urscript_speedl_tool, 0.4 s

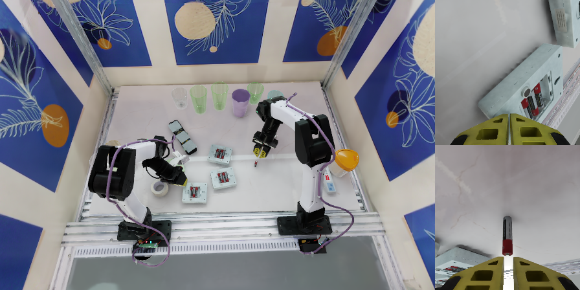R 170 906 492, -22 89 -39, 86 0 -50, 6. L -148 933 374, 61 75 -25, 69 -66 -30, 0. Camera 971, -1 86 52, 100 1 0

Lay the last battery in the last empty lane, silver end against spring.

speedl(in_tool([-0.001, -0.001, 0.000, -0.01, 0.00, 0.00]), a=5) # right
rq_move(241) # right
speedl(in_tool([-0.001, -0.001, -0.001, 0.00, 0.01, 0.01]), a=5) # left
rq_move(255) # left
